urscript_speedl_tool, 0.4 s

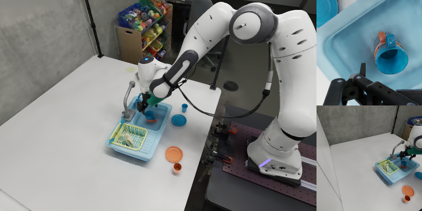R -49 774 674, 1 100 0, -77 1 -63, 88. Camera 907, 0 74 68, 100 0 0

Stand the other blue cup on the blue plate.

speedl(in_tool([-0.001, 0.001, 0.053, 0.00, 0.00, 0.00]), a=5)
rq_move(0)
